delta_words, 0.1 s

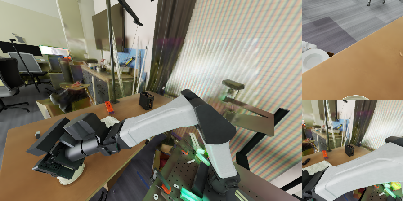R -266 366 169, -88 47 -11, -17 -10 98, 56. Camera 438, 5 43 90, 99 -12 0

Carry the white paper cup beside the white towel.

R right 20 up 28 away 21 tipaway 6 ccw 5 tipright 4 close 3
